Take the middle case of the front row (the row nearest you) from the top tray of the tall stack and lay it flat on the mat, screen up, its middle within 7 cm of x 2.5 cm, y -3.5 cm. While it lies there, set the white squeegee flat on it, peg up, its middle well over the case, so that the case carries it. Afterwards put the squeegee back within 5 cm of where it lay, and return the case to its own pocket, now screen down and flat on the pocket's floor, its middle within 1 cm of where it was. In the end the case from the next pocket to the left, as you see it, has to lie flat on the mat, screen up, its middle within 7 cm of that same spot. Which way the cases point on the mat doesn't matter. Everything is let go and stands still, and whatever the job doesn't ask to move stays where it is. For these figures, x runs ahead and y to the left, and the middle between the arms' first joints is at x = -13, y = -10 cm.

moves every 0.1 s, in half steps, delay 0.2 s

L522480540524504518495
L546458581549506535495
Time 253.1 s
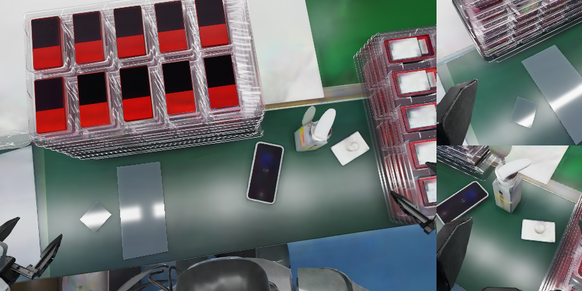C580 R589651263450558564581506558082e588639200 L417653241529561573594497465082e433647180

L569448602563514546500
L571452601561514550500
L567454596560516551500
L567456593559518553500
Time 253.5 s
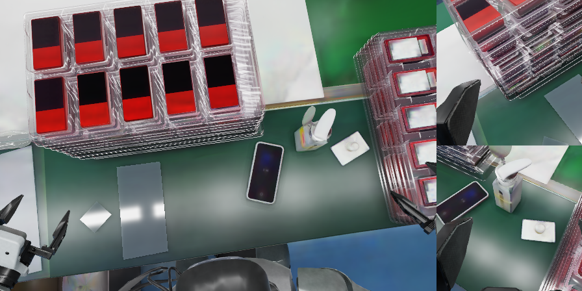C580 R589651263450558564581506558082e588639200 L425645255520538590589531467077e432653182

L560460585559518556500
L559462579558520558500
L557466571556522561500
L553470566553522562500
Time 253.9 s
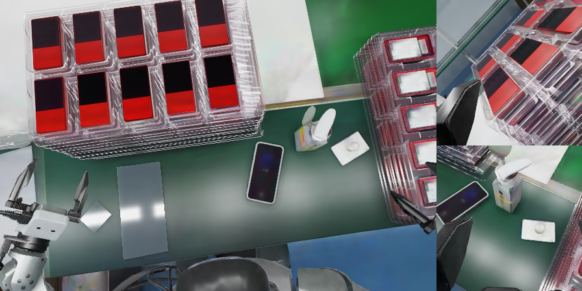C580 R589651263450558564581506558082e588639200 L435637270521509597570568478077e431659189

L550476560552524563500
L549480554550524564500
L547488546545524568500
L543494541540524568500
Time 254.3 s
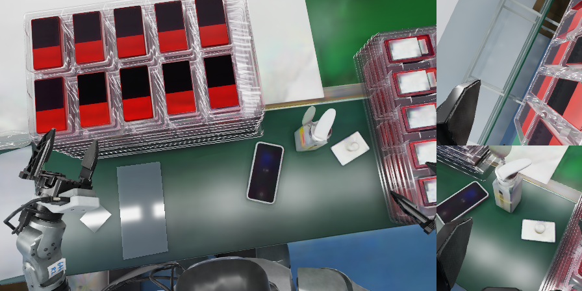C580 R589651263450558564581506558082e588639200 L443631281534486593538592500077e429659199

L538502538532522569500
L536508537525520570500
L532514532515516571500
L529518530509514569500
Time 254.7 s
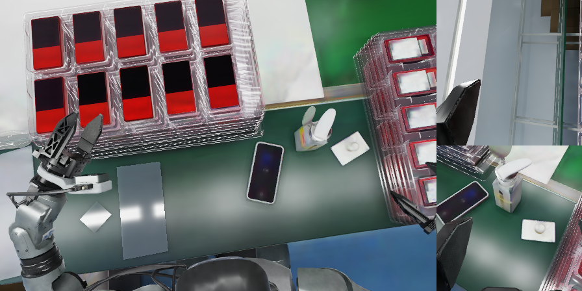C580 R589651263450559564581506558082e588639200 L449629288553481583500598522077e427655213

L525524528500510568500
L524526526495506568500
L520530522487500570500
L518532521482496571500
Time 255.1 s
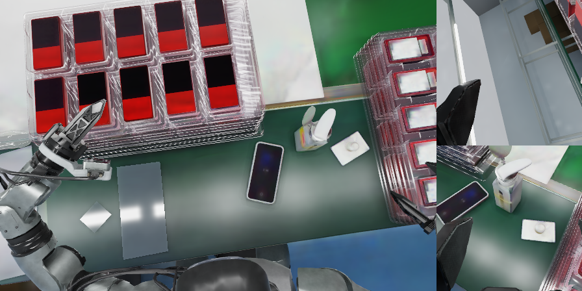C580 R589651263450559564581506558082e588639200 L454630293563501578463588528077e429648224

L515534517474490571500
L511536516470486571500
L511536512467484569500
L513536510465484568500
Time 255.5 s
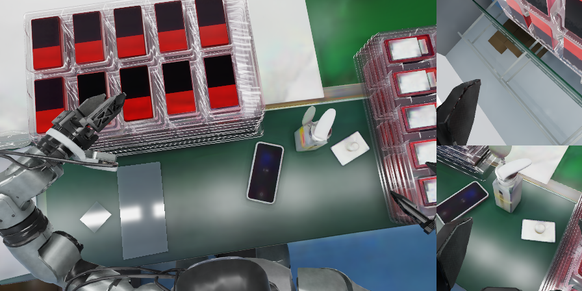C580 R589651263450559564581506558082e588639200 L456635297549537579427567515077e432639231

L511536509465482568500
L509534508467480569500
L504530509467480569500
L504528509467480569500
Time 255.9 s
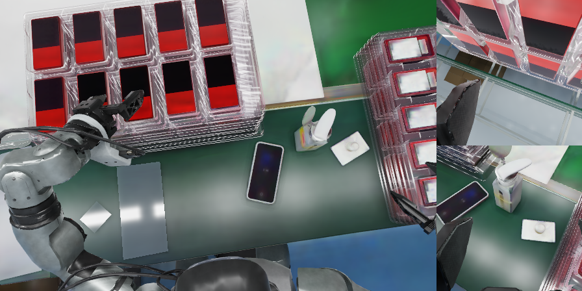C580 R589651263450559564581506558082e588639200 L458640299519567571405531496077e438630237

L497516505480484544500
L491504499492490521500e516478501
L491492499501494506500e499484490
L500488500
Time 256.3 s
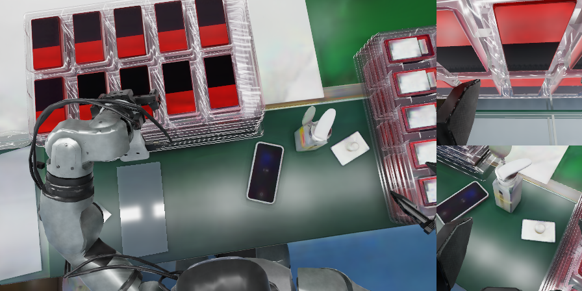C580 R589651263450559564581506558082e588639200 L459645300492579560401501486077e446625243

L503488499
L500484500
L500486500
L500494500
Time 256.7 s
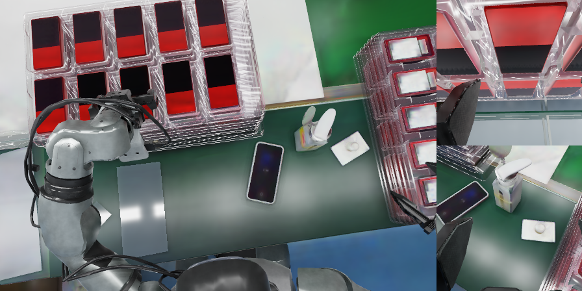C580 R589651263450559564581506558082e588639200 L459644300491579561401500485077e446623242

hold
hold
hold
hold
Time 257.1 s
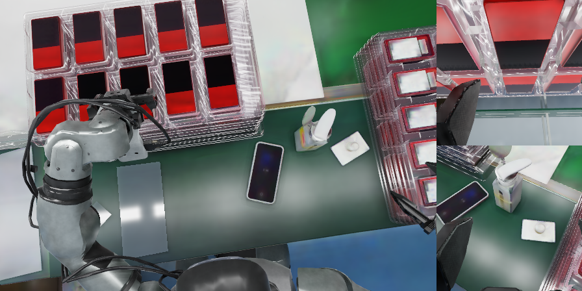C580 R589651263450559564581506558082e588639200 L459643300491578561401500485077e446624242

L502524515
L502548532500502500500
L497560538
L499556535
L496544526
L499532521
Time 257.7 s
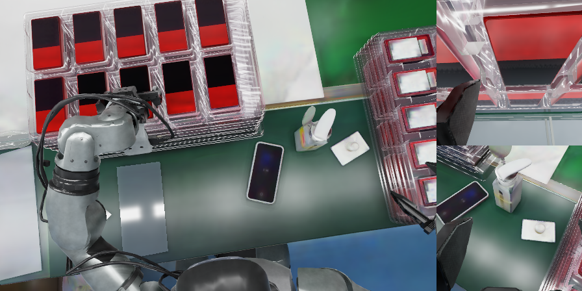C580 R589651263450559564581506558082e588639200 L459653305492579560401500486077e446628244

L500518514
L503510511
L503504507501500498460
L502502504501500498460
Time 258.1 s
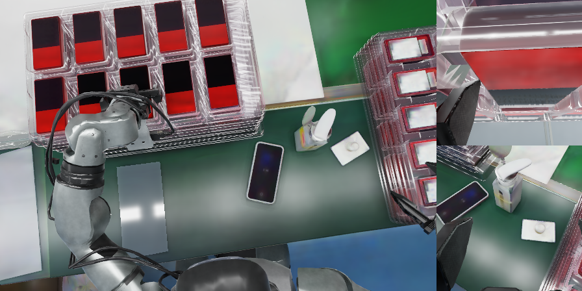C580 R589651263450559564581506558082e588639200 L458658307491579561401500486077e446631246

L502502501500500500460
L502502501500500500460
L500502500500500500460
L502502501500500500460
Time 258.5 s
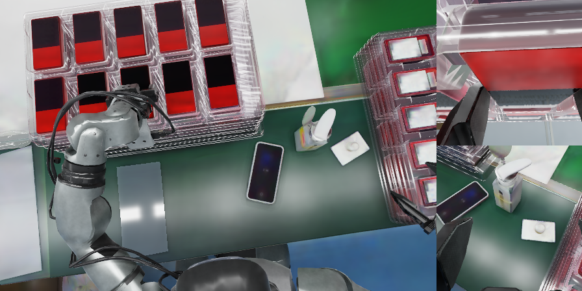C580 R589651263450559564581506558082e588639200 L459658308492579561401500486059e447631246

L502482501
L500462500
L500446496
L501448491
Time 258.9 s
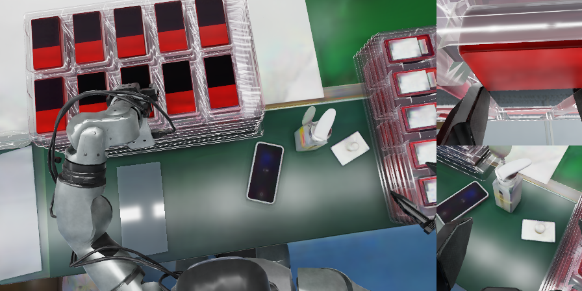C580 R589651263450559564581506558082e588639200 L459655308492578562401501486059e448629246

L511452467498508496490
L522454443498516492490
L548460408501536479490
L570468388504552472490
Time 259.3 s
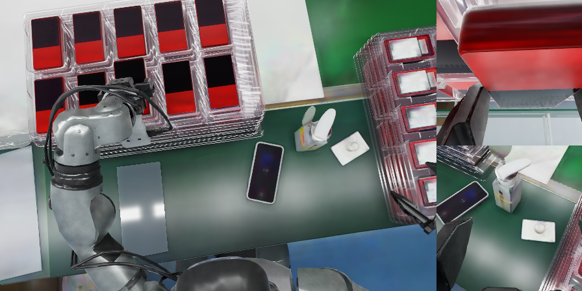C580 R589651263450559564581506558082e588639200 L459646304495578562401503488059e447624243

L581476374503560469490
L588478374504564467490e447508429
L582492384501558468490
L572510396498554473490
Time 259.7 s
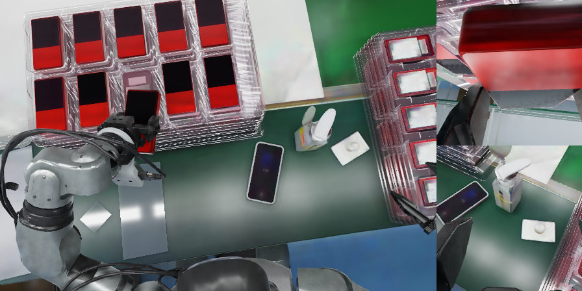C580 R589651263450559564581506558082e588639200 L469640284527574561404520518059e436626232

L564538417496550481490
L554554432494544487490
L541582457493536496490
L535600475493532500490
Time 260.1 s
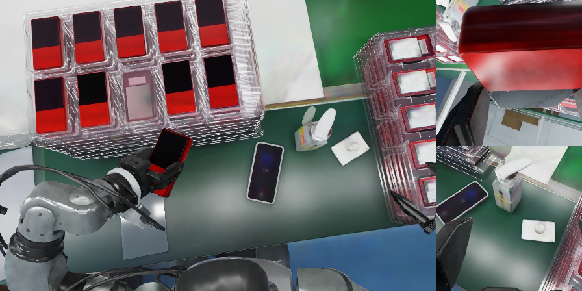C580 R589651263450559564581506558082e588639200 L479647268553571545417535543059e431632226

L527614486496524507490
L523618493500518512490
L520620494510504518490e509594508
L520622491517496522490e514598497
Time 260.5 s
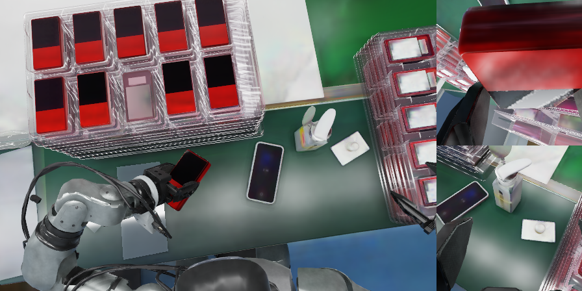C580 R589651263450559564581506558082e588639200 L484669264558576530424537553059e430645227

L516620486527484529490
L515618488534476536490
L514614485534476533490
L512608484530478531490
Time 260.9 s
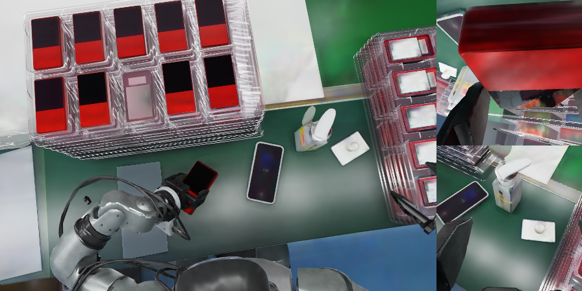C580 R589651263450559564581506558082e588639200 L488693261543580542415519550059e433662224

L501588494522486521490
L499570497513494513490
L494548501507500507490e514524471
L502536497e510516480
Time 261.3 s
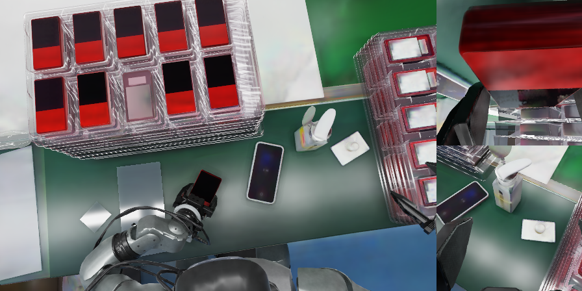C580 R589651263450559564581506558082e588639200 L489710259527579555409502542059e439675218

L503518495
L503506495
L506504490
L507502488
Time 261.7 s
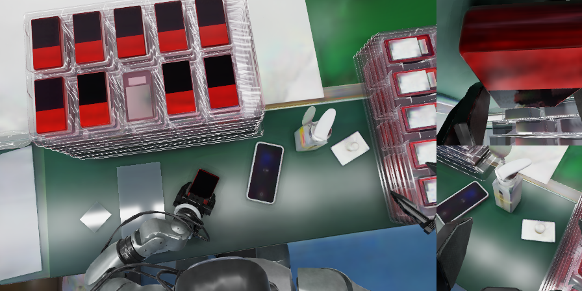C580 R589651263450559564581506558082e588639200 L489714259526578557409500542059e440678215

L506502490
L507502488
L506502490
L504502493
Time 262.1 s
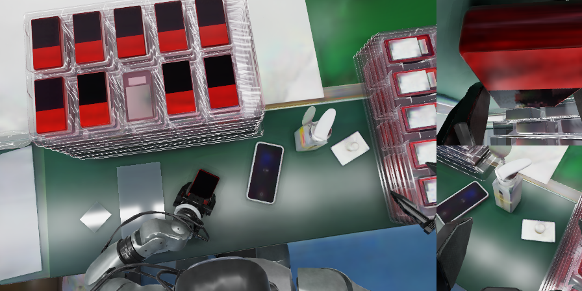C580 R589651263450559564581506558082e588639200 L489714259527578556409501542059e440678215

hold
hold
hold
R494534506505486477473 L501500498498500499522
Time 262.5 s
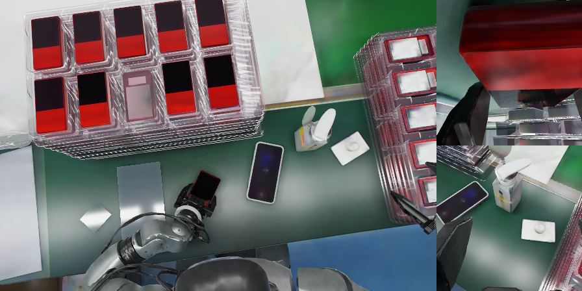C580 R589651263450559564581506558082e588639199 L489714258527578556410501543059e440678214

R487570513507474455473 L500500500498500499522
R483588515509462437485 L500500500500500500518
R483588515508458434500
R490580515510456435500e498500496
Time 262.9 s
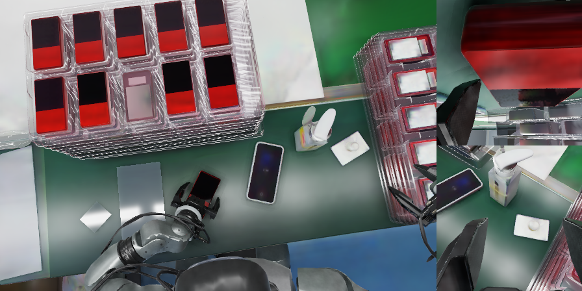C580 R588660264455566561574488567055e588642198 L490714258528578556410501543079e440678214

R494574513509454437500e500496500
R500564512508452439500 L499482502
R501554513508450441500 L496464502e491484522
R510548511505448442500 L478454510496494495500e476468520
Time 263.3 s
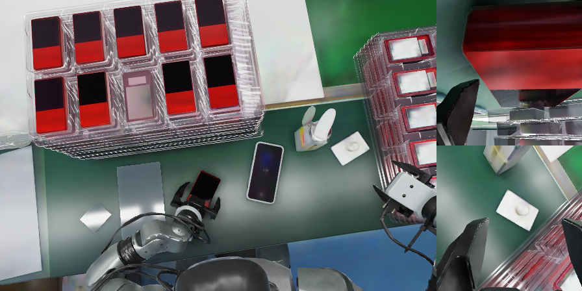C580 R588672267468578554544461581055e588643198 L489714258527578556409501542080e439676215

R515542510504448441500 L457456516489486491500
R518538509503448443500 L424462531482476484500
R519536507503446443500 L403464546480468478500
R516536508502448444500 L387466557480462476500
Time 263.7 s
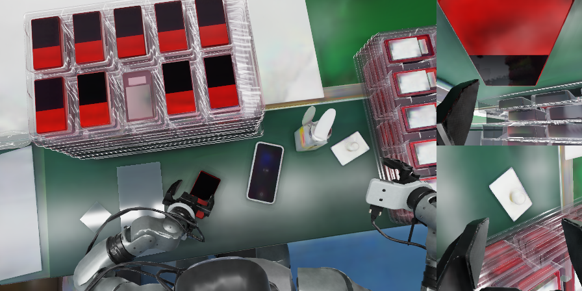C580 R590680269481585549501451587055e588643201 L482706260526580553407506537080e435670216

R513536510502448444500 L386462561479462473500
R508538514502450444500 L380462560479462473500
R504538519502450444500 L379464559478462475500
R500540523502452444500 L418476536486474482500
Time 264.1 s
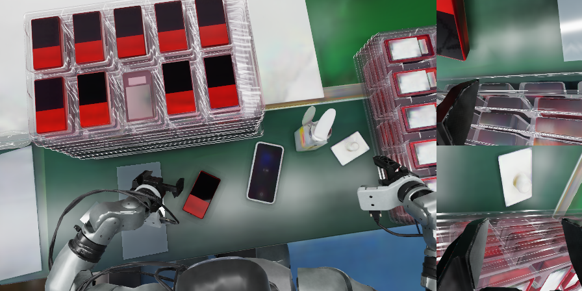C580 R592685272495588546459456580055e589643205 L463701270526584548403522514080e429659215

R494542525502452444500 L460488515494486491500
R489544529503454446500 L486498500497494498500
R487544532503456446500 L490492505
R481546538502458447500 L490490505
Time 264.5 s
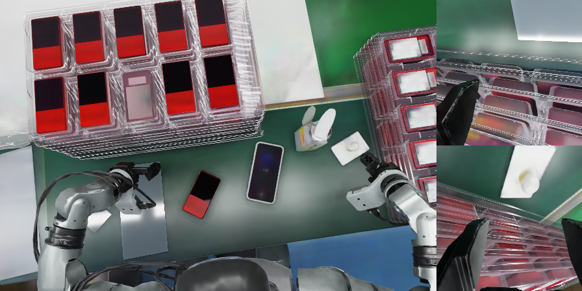C580 R591692277511587549427474563055e590644211 L454699274528585544405530502080e428656217

R477548537502460447500 L492492505
R485534521501474465500 L494492506
R496522502497488482500 L497492505
R502508497497496493500 L498494503
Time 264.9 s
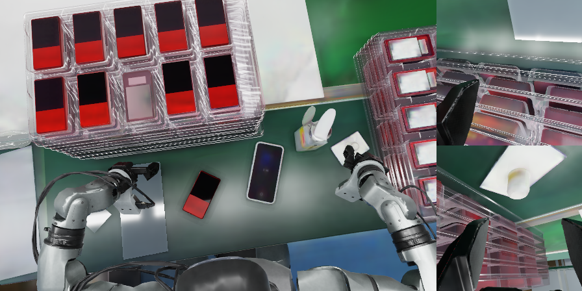C580 R586698284522581555410495543055e590646217 L453699274527585544404530501080e428655217

hold
R500496504
R500494504
R500496504
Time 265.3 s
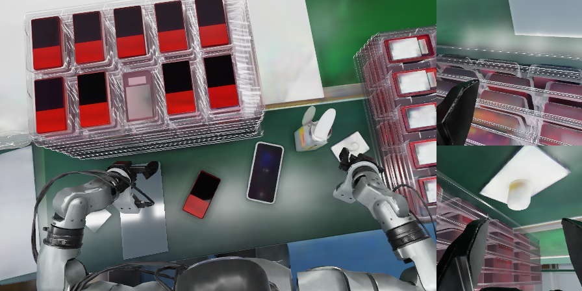C580 R587700283523581554409498542055e590646218 L453698274527585545405530501080e428655217

R498496503
hold
hold
hold
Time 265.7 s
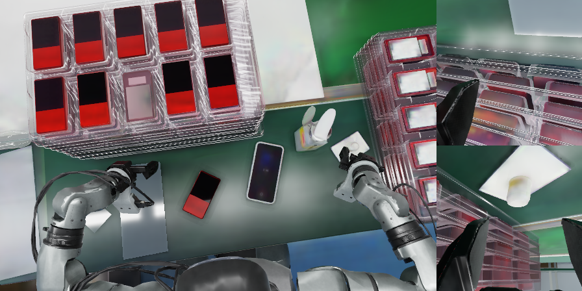C580 R587699284523581554409498542055e590647219 L453698274527585545405530501080e428655217

hold
R506522513
R515546526
R521564527
R525572516495502497500
R520556510495500497500
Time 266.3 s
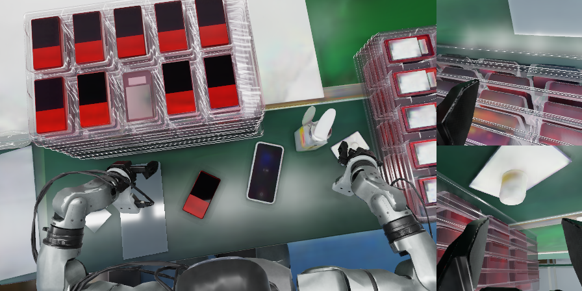C580 R588704289523579556409497541055e589650221 L453698274527585545405530501080e428655217

R515542507495500497500
R509524501
R504514498
R502506497
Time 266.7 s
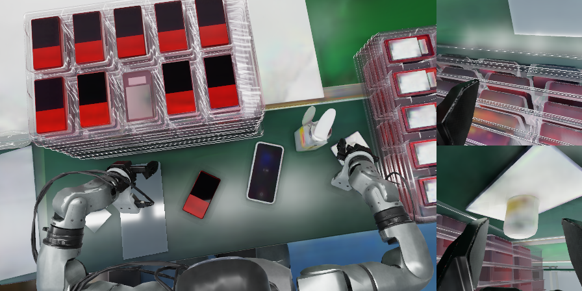C580 R590711291524580555409498542055e587655224 L453698274527585545405530501080e428655217

R499504497
R498504499
hold
hold
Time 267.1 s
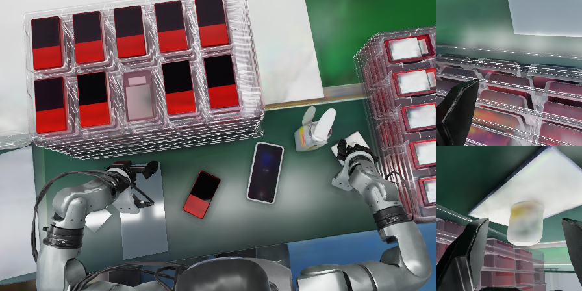C580 R590712291524580554409499542055e587656225 L453698274527585545405530501080e428655217

hold
hold
hold
R500500500500500500460
R500500500500500500460
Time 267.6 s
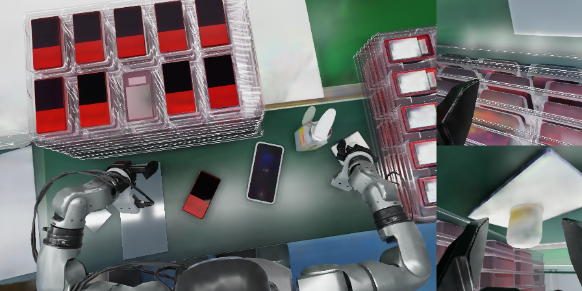C580 R590712291524581554409499542055e587656225 L453698274527585545405530501080e428655217

R500500500500500500460
R500500500500500500475
R498500499500500500475
R498502499500500500475
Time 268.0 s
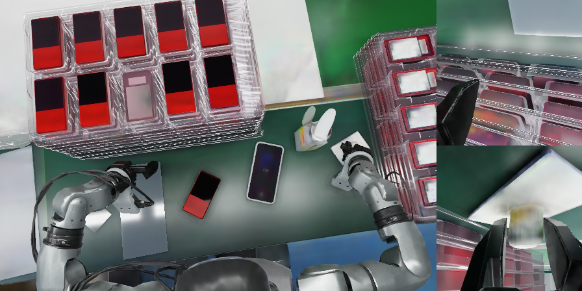C580 R590712291524580554409499542026e587655224 L453698274527585545405530501080e428655217

R492482483500496500490
R482462468502494501490
R463458439504484505490
R442458431510478511490
R419466430511468512490
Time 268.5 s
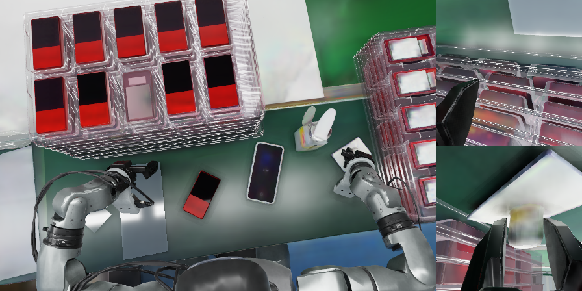C580 R589709283523581553407502538026e589651219 L453698274527585545405530501080e428655217

R403464447515460510490
R388468472513450506490
R376476487508444505490
R365488498505438503490
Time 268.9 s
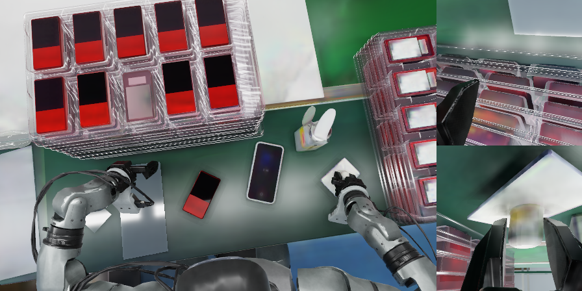C580 R575705270507580559402496518026e590644211 L453698274527585545405530501080e428655217

R361502489497438501490
R360508486494438499490
R366514477489438498490
R369518468486440496490
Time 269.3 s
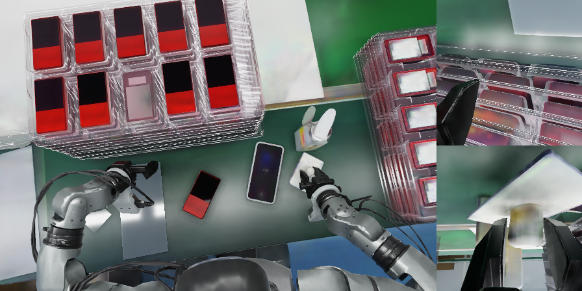C580 R549701274481576562403494478026e589648218 L453698274527585545405530501080e428655217

R373518466487442494490
R374516457488446493490
R377516452488448493490
R380514447490454489490
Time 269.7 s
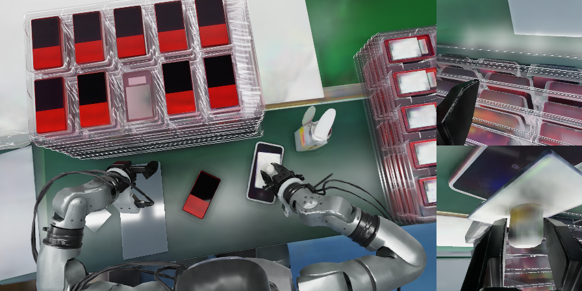C580 R524700274461576552416494445026e582660232 L453698274527585545405530501080e428655217

R382510443493458489490
R383508439496462488490
R389506440497464489490
R419522452497474489490
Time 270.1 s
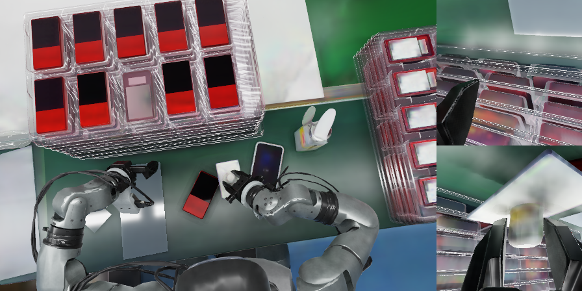C580 R500699266451577540433497425026e567669245 L453698274527585545405530501080e428655217

R452538468498484492490
R480542483499492494490
R490534494
R494522494
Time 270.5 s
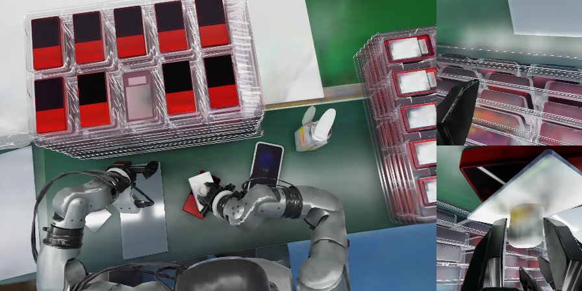C580 R488704261451580534442498418026e555673249 L453698274527585545405530501080e428655217

R494512494
R495502492499498502525
R495502492500498500525
R495500490499498502520
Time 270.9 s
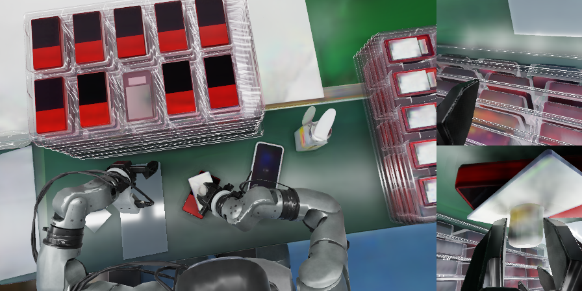C580 R488707261451580534442499418029e555674248 L453698274527585545405530501080e428655217

R496500491
R495498492
R494496494
R496498495
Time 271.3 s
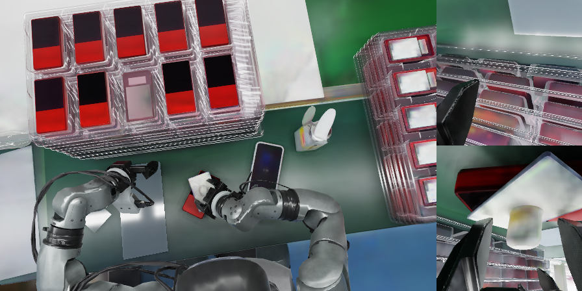C580 R488707260451580534442499418049e555675248 L453698274527585545405530501080e428655217

R509480489
R521462485
R528450477
R531448477
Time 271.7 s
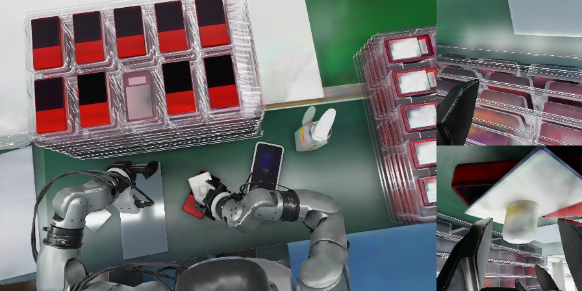C580 R489704259450580534443499418049e555674248 L453698274527585545404530501080e428655217

R518464483
R508482491
R502496497
hold
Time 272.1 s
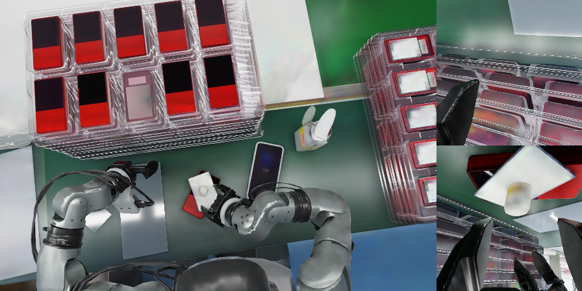C580 R493698256450580533443499418049e558672249 L453698274527585545404530501080e428655217

hold
hold
R492518509
R484536518
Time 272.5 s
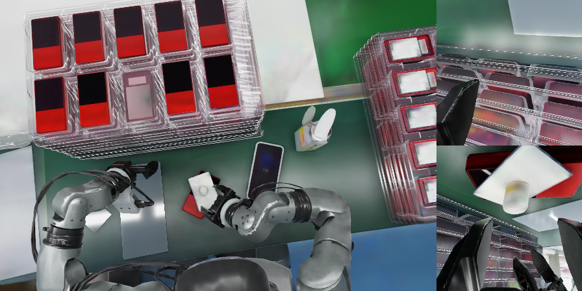C580 R493698256449580533443498418049e558673249 L453698274527585545404530501080e428655217

R480546528
R481546526
R487536520
R492526514
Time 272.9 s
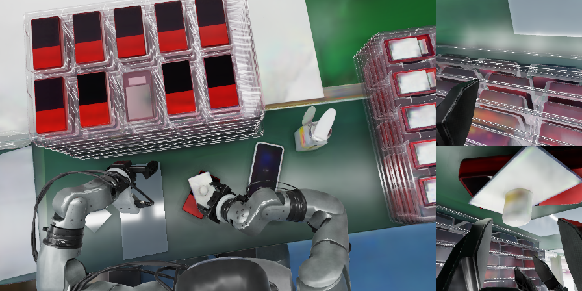C580 R490704259450580532443497418049e556674248 L453698274527585545404530501080e428655217

R494516506
R495510504
R498506503501498498460
R499504502501498498460
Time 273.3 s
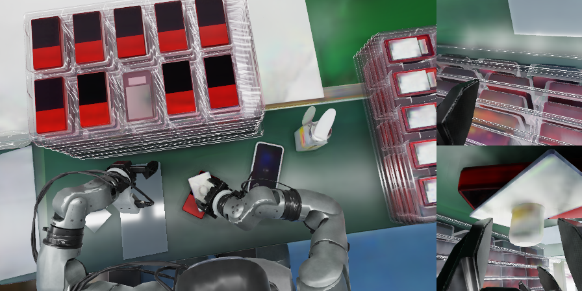C580 R489707261450580533443498418049e555675247 L453698274527585545404530501080e428655217

R500502500501498498465
R500502500501500498474
R500502500501500498475
R500502500501500498475
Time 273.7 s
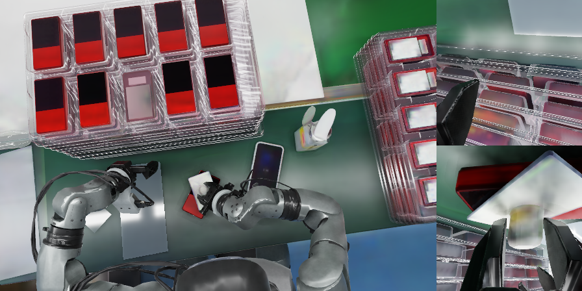C580 R489707261450580532443498418026e555675247 L453698274527585545404530501080e428655217

R520482503501504498490
R539462505500508500490
R575458516496518502490
R598464524494526506490
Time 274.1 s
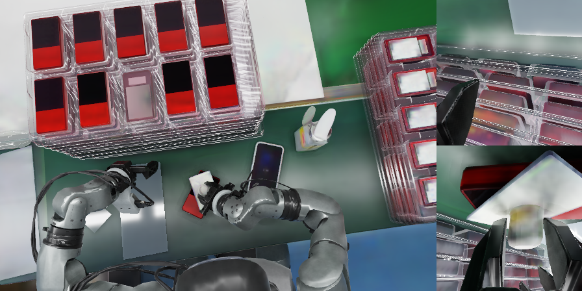C580 R492705262453581535441501419026e559673246 L453698274527585545404530501080e428655217

R618472534495534504490
R617472535497536508490
R621476533499540509490
R623478534502542508490
